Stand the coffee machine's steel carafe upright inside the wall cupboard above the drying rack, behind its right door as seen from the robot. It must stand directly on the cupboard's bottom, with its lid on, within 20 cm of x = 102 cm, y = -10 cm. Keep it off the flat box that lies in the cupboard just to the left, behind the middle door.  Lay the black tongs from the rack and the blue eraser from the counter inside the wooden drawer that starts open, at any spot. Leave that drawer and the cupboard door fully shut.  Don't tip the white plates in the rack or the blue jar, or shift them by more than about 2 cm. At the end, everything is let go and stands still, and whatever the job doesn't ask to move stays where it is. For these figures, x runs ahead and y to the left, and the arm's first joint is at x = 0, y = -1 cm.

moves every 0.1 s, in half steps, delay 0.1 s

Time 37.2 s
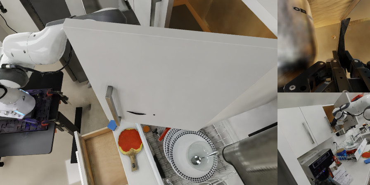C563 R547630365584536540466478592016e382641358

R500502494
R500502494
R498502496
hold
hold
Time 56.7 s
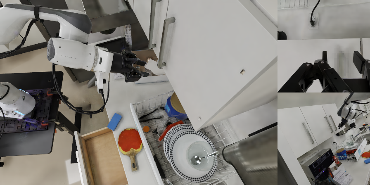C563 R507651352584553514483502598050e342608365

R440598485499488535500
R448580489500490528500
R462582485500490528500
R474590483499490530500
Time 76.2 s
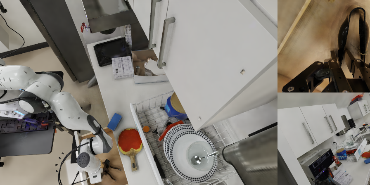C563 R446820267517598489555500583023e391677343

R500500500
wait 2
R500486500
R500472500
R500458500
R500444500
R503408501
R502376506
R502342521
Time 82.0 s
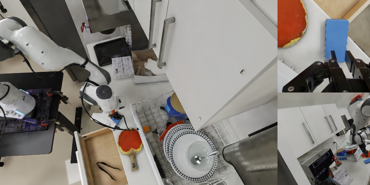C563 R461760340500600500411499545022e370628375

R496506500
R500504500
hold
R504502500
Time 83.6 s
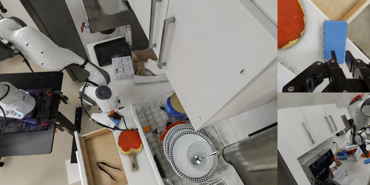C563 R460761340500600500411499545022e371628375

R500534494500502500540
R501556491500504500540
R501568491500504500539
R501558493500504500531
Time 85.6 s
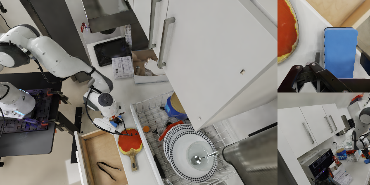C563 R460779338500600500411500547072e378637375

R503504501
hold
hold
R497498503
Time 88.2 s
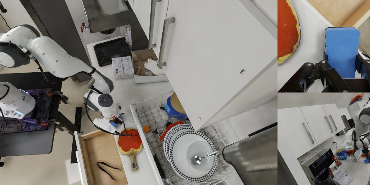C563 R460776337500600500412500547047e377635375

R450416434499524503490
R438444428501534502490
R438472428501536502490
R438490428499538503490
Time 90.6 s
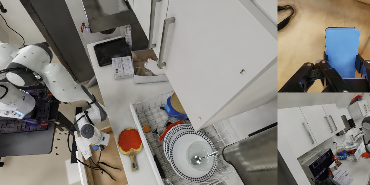C563 R434808310498600502443497582047e388652362

R527558476
R525552477
R524544479
R522540480
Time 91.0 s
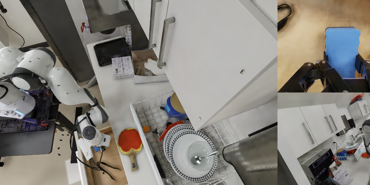C563 R434813310498600502443497582047e389657360

R522538480
R522538480
R520540481
R520536481
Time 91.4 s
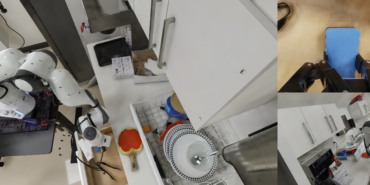C563 R435816310498600502443498582047e390659360

R518530482
R518524482
R518522482
R519520484
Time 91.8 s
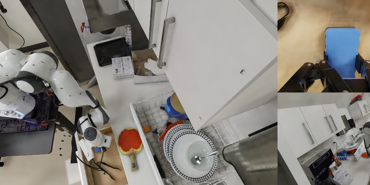C563 R435817309498600501443498582047e391661359

R519520484
R516518485
R511514489
R506508493
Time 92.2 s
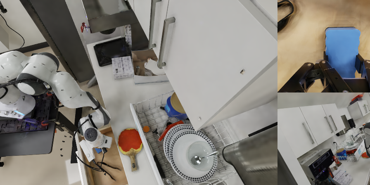C563 R437819307500600500443500582047e391662358

R504502498
hold
R500496504
R499496503
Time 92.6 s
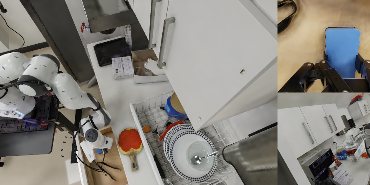C563 R437820307500600500443500582047e391664358

R496496502
R496496502
R496496502
R496496502
R496496502
R496496502
R496496502501500502519
R496496502501500502520
R496496502501500502520
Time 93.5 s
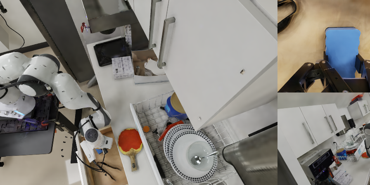C563 R437820307500600500443500582053e391664358

R496496502501500502513
R496496502501500502505
R496496502
R496496502
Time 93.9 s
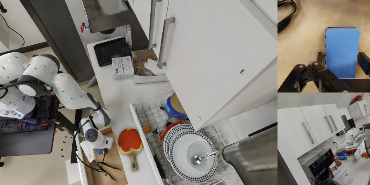C563 R437820307500600500443500582066e391664358

R497496503
R497496503
R498498505
hold
hold
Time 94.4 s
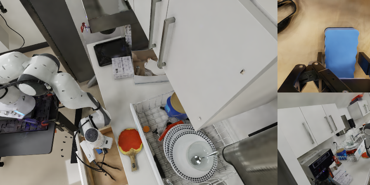C563 R437819307499600500443500582066e391663358

R500478500
R499454498
R496412495500506500500
R491376493500510500500
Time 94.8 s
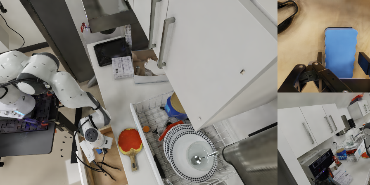C563 R437815306499600500443500582066e390659360

R477352486502524499500
R464342480502534499500
R440356464502538499500
R421372450502538499500
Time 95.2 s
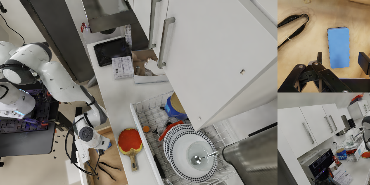C563 R434794301499600499455500589066e384645362

R415416444502526499500
R418452441502516499500
R427478441502508499500
R451492453
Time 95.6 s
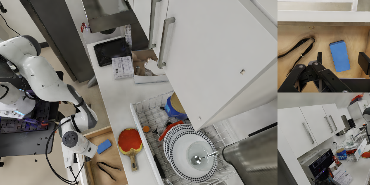C563 R420783292499600500467499594066e378635361

R457496446
R456494440
R450494430498496496500
R462492438498496494500
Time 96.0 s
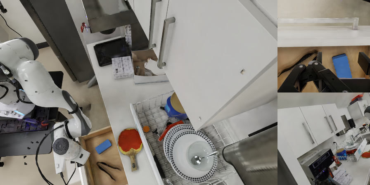C563 R411783285497600501467498594066e377634356

R461494436498496494500
R460496434498496494500
R455498427497496493500
R466498438497498493500
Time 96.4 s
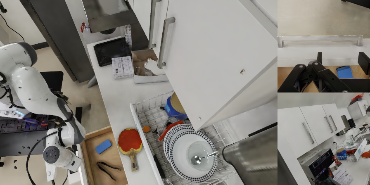C563 R402784277497600501467498594066e376634351

R473522444497498493500
R482548451497498493500
R483572453496496495500
R493566455494496496500
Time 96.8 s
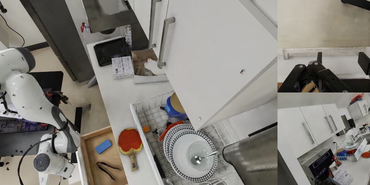C563 R395787273499600504467496594066e375636345

R502582456493496499500
R514594460490498497500
R518608465490498497500
R516596465491498499500
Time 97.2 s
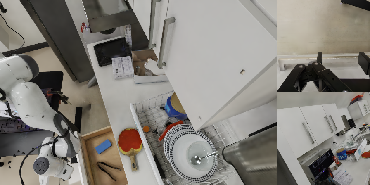C563 R394796272499600504467496594066e378642340

R521600468491496499500
R531602470492496497500
R533586469492498497500
R536564472492498497500
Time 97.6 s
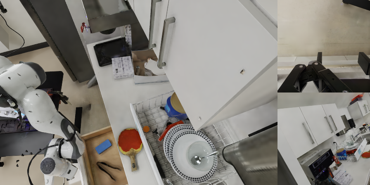C563 R395808272498600504466496594066e382650337

R540544475492498497500
R546528479492500497500
R546522481492502497500
R562520492494502491500
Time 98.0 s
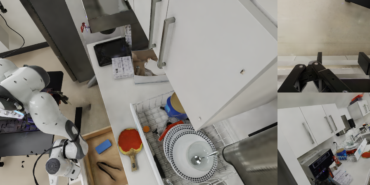C563 R399810272499600503465497594066e384654337

R577522503497502488500
R598522512500502483500
R618522519502500478500
R608522517501500480500
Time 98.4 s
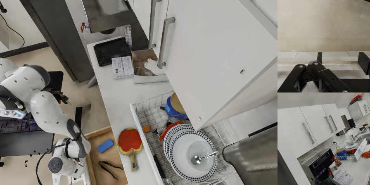C563 R406810274503600504466497594066e384654337

R613520519502500478500
R613520519504500477500
R597520510503500480500
R600520511502498478500
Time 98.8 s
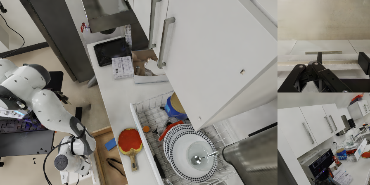C563 R419810279511599506466498594066e384655338

R607520513504498477500
R594520509503500480500
R602520513504500477500
R610520516504498477500
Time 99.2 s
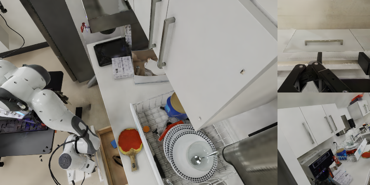C563 R429811283518598509466498594066e384656337

R598520512504498479500
R605520514504498477500
R613520517505500476500
R600518511504500479500
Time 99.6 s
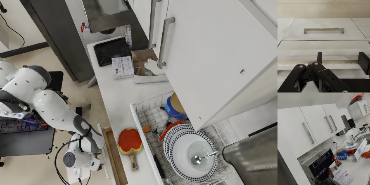C563 R439811287526596511466498594066e385658337

R605518514504500477500
R605518514505500476500
R598520512504500479500
R591518511504500479500
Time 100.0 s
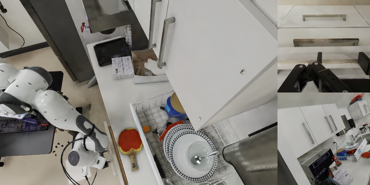C563 R450811290533593514466498594066e386660336

R583518507503500481500
R573518505502500484500
R563518500501500487500
R556520499502500488500
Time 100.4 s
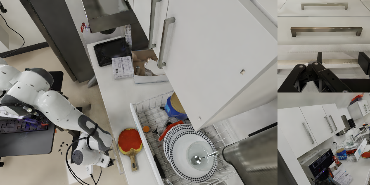C563 R458811293537592515466498594066e386662336

R550520497501500491500
R548520496501500491500
R546520496500502494500
R545520499500502494500
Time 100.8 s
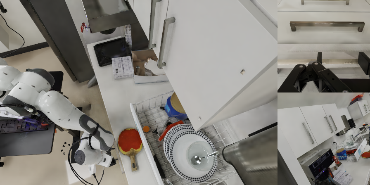C563 R461811293539591516465499594066e387664336

R546520501
R541520501
R536520498
R532520498
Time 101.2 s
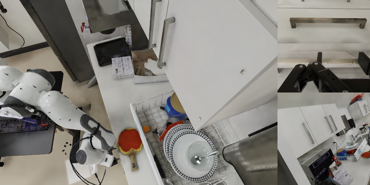C563 R463811294539591516465499594066e387665336

R527520498
R524520497
R523518497
R520514496
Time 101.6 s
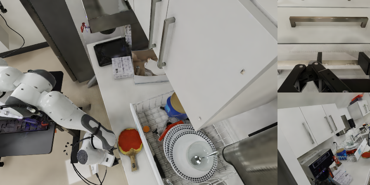C563 R465812294540590516465499594066e387667336

R516506496
R514498497
R512492497
R509488496
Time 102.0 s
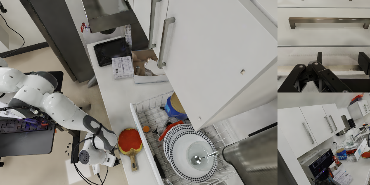C563 R466815294540590516465499594066e388669336

R507486497
R507486497
R507486497
R507486497
R507486497
R507486497
R480478489499500498522
R452472478499500498522
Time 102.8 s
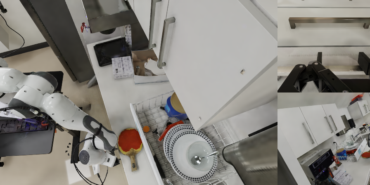C563 R466815294540590516466499594069e388669336

R450472477499500498519
R426442476502500495510
R405416478504500494500
R395384486506498493500
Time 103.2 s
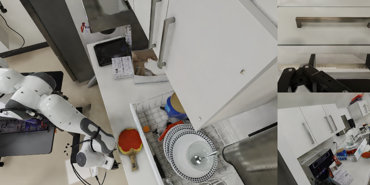C563 R463811288544589514467501594088e385664333

R396360495507496491500
R413386509508496493500
R417394519509496494500
R417404523509496494500
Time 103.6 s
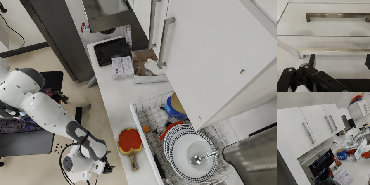C563 R458794284549586515467502594088e379651331

R422434525508496499500
R430456524506498500500
R438478523505498502500
R442492521503498503500
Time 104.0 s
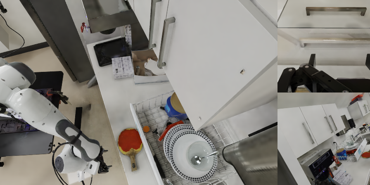C563 R455786284551585516467502594088e375644331

R447496519503496503500
R449496518
R455496516
R460498514
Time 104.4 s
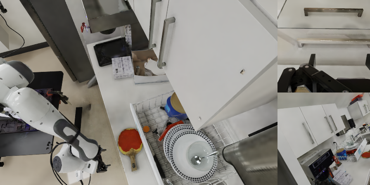C563 R452785285551584517465501594088e374642331

R470504512
R482506509
R493508505
R500506500
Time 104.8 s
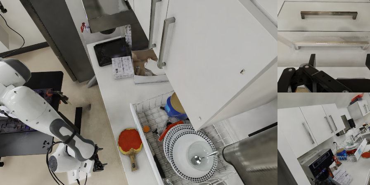C563 R448785287550585519465500594088e373640332

R504504498
R506504498
R506504498
R506504498
R506504498
R505504496
R505504496
R505504496
R503504497
R501506497
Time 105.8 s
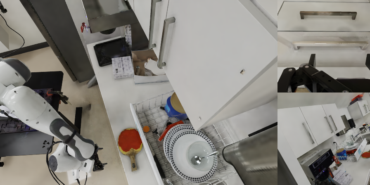C563 R448785287550585519465500594088e373640332

R501506497
R498506496
R499506498
R499504498
hold
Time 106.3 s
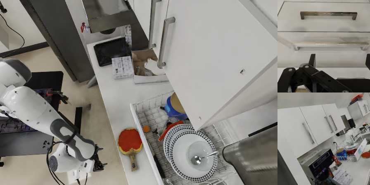C563 R448786287550585519465500594088e373640332

hold
hold
hold
hold
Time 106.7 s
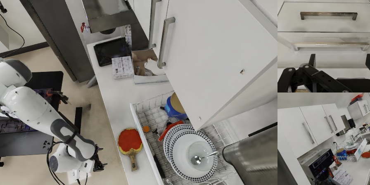C563 R448786287550585518465500594088e373640332

hold
hold
hold
hold
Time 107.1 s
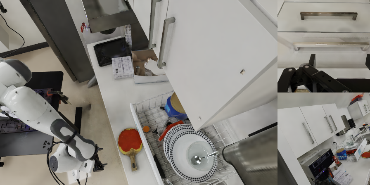C563 R448786287550585518465500594088e373640332

hold
hold
hold
hold
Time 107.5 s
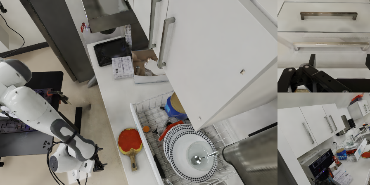C563 R448786287550585518465500594088e373640332

done
